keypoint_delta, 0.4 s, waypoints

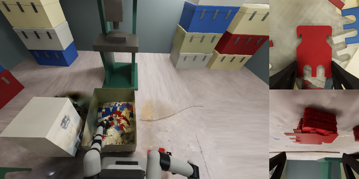R 340 1274 298, -7 74 66, -100 -1 -9, 88. L -278 1273 602, 28 91 29, 61 7 -79, 53. Camera 1349, 2 72 69, 100 -3 0

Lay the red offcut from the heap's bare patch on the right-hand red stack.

R500500500504500500495500499 L503489510496498508510500492
